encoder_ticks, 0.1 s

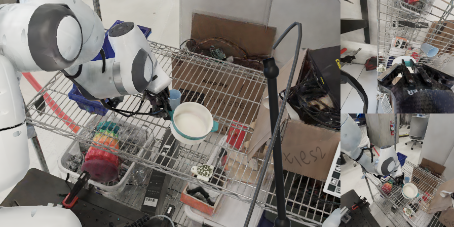R joints 30 35 -24 -118 -10 159 94, 633 32 109, 20 -25 -95, 95 29 12, 24. Camera -176 -396 1079, 61 32 -73, 45 -89 -1
2388,2444,1777,701,1935,3860,3112,24

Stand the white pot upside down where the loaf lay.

2236,2377,1913,690,2085,3827,3001,0
